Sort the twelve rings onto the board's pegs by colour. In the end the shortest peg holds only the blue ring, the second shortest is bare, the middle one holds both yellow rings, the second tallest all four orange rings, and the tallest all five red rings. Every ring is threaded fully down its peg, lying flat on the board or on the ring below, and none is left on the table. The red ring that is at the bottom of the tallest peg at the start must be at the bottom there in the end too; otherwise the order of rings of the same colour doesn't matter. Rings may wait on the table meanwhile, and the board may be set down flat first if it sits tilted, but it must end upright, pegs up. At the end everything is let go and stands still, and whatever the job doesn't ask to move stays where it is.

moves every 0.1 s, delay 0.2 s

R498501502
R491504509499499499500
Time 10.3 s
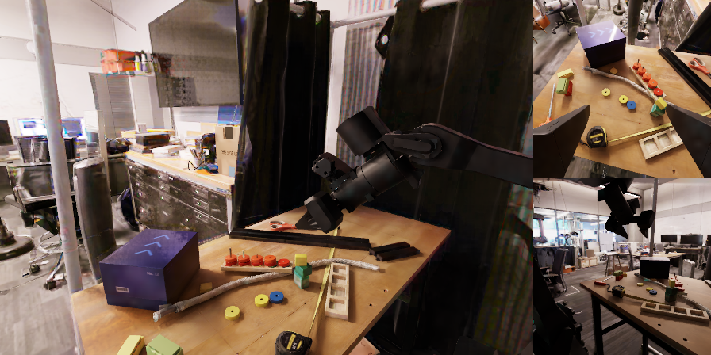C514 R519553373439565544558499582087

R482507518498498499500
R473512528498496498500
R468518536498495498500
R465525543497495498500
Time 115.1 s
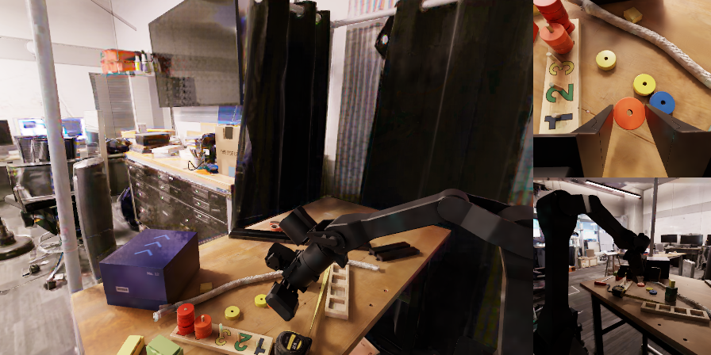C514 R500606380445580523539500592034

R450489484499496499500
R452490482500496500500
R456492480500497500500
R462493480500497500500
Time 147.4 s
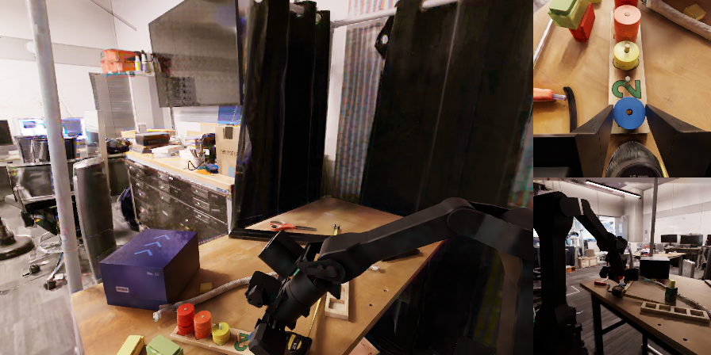C514 R493610357444581517528500596034

R500504500
R500503500
hold
hold
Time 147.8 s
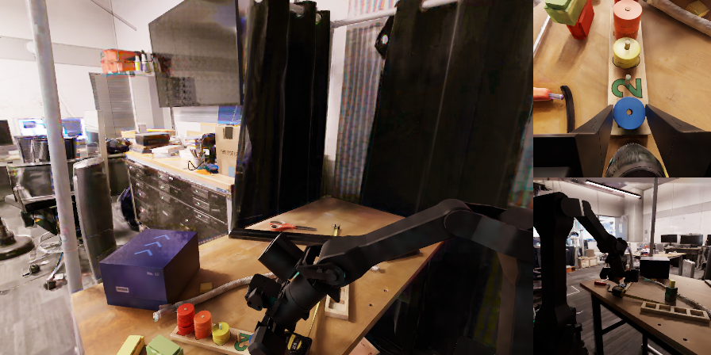C514 R492612357444581517528500596034

hold
R500502500
R500503500
R500502500500500501519
R500501500500500501519
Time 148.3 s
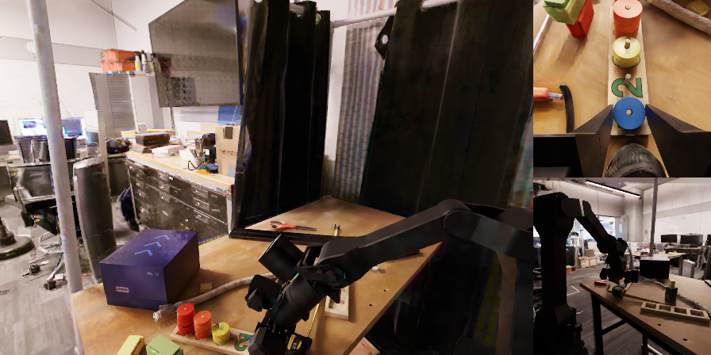C514 R492612357444581517528500596034

R501495500500500500510
R501487500
R500490500
R500496501
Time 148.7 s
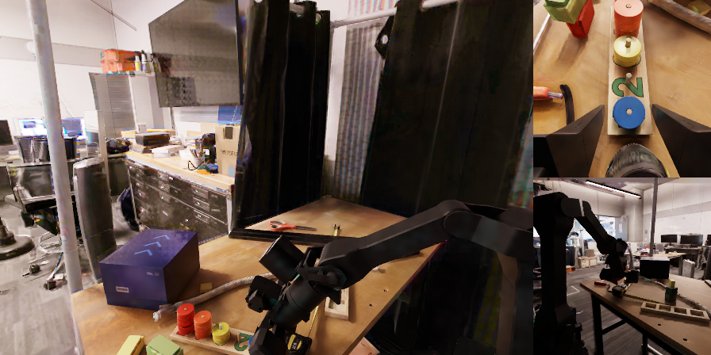C514 R493612357444581516528500596053

R500500500
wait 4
R502487500
R508457499501500502500
R516432497502501504500
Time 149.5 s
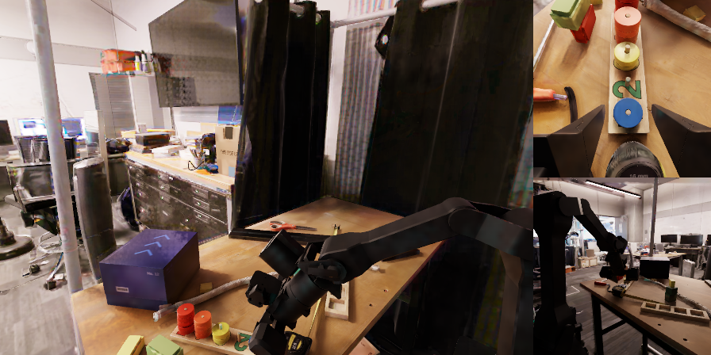C514 R493609357444581516528500596053

R517441496501501504500
R510472497
R502494499
hold
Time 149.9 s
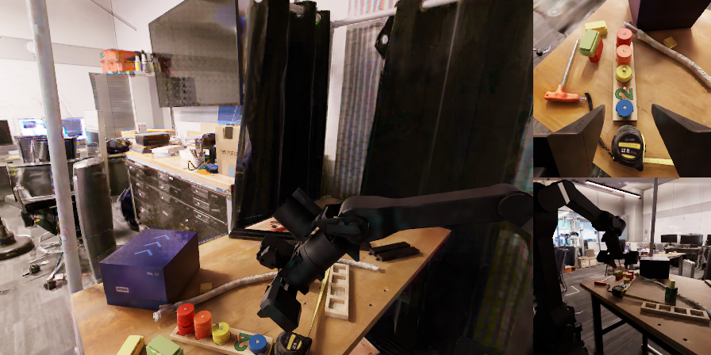C514 R497589356440578518528500596053

hold
hold
hold
hold
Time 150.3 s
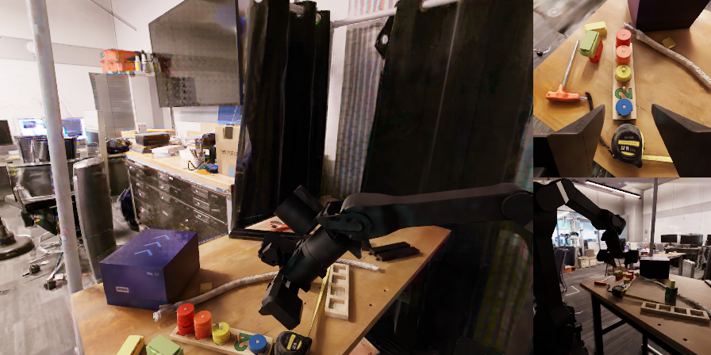C514 R498588356441578518529500596053

hold
hold
hold
hold
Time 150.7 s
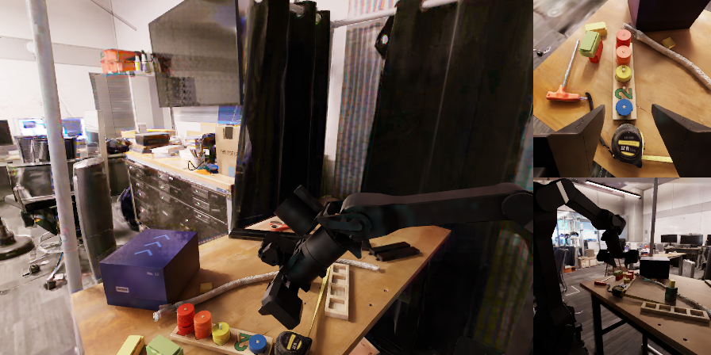C514 R497588356440578518529500596053

hold
hold
hold
hold
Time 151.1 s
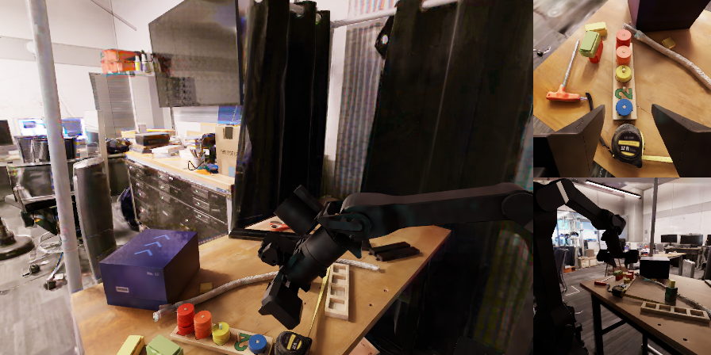C514 R497588356440578518528500596053

done
